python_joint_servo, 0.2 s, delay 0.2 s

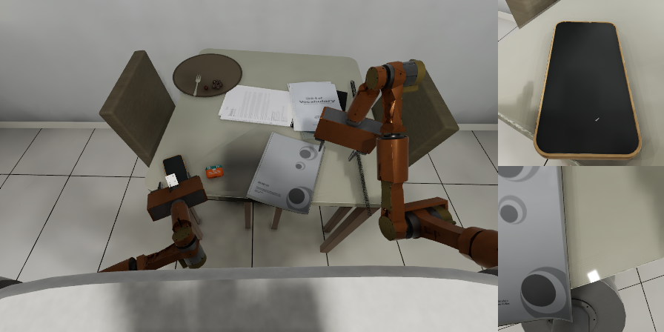R joints 130 -99 -80 -97 -4 130 32, 503 -270 150, 8 -3 -100, -41 -91 0, 83. L joints 82 102 -37 -91 55 91 -87, 463 238 62, 80 32 -51, 38 -93 1, 84. Base. Head 0 56. Camera 75 3 736, 55 -1 -84, -2 -100 0
right.servo_j([2.277, -1.722, -1.395, -1.700, -0.077, 2.276, 0.551])
right.gripper.move(0.083)
left.servo_j([1.433, 1.786, -0.643, -1.582, 0.968, 1.588, -1.525])
left.gripper.move(0.084)
base.move(0.000, 0.000, 0.000)
head.move(0.000, 0.978)

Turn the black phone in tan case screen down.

left.servo_j([1.413, 1.769, -0.603, -1.556, 0.940, 1.603, -1.564])
